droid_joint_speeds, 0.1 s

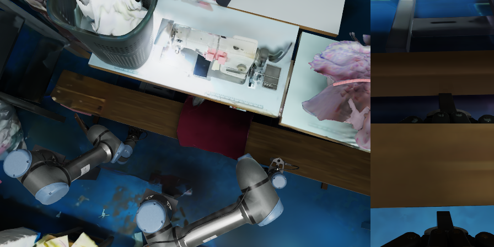R joints -133 -168 -88 -1 98 -47, 420 -816 407, 26 -5 -96, 7 -100 7, 0. L joints -110 -231 -42 55 111 -16, 456 76 134, 81 8 -58, 9 -100 -1, 0. Camera 170 -370 2155, 19 7 -98, 36 -93 0

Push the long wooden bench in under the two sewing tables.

[0.00, 0.00, 0.00, 0.00, 0.00, 0.00, 1.00, 0.00, 0.01, -0.02, 0.02, 0.00, 0.00, 1.00]
